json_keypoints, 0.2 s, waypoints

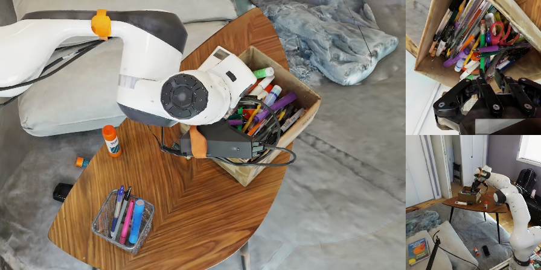R 821 12 122, 30 44 -85, -95 21 -22, 21. Camera 726 -559 1106, 3 45 -89, 100 -6 0
{"arm": {"points": [785.1, -41.3, 223.5, 840.1, 7.7, 126.5, 801.1, 16.4, 117.5]}}

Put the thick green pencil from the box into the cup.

{"arm": {"points": [796.4, -32.1, 216.4, 851.8, 16.5, 119.4, 812.6, 22.8, 108.9]}}
